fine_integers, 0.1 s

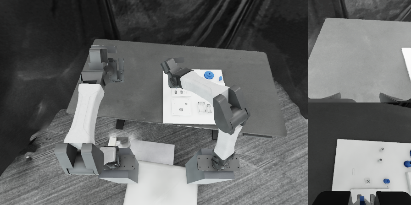R 396 -60 84, 64 -12 -76, -2 -99 14, 6. L 342 248 229, 75 -1 -66, -2 -100 -1, 74. Camera -131 50 871, 47 1 -88, 1 -100 -1
39556,-5962,8376,28192,461,10222,586,34245,24807,22913,-28615,347,-12927,7395

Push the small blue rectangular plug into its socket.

38967,-6150,7333,28118,511,9893,0,34241,24808,22897,-28618,347,-12919,7396
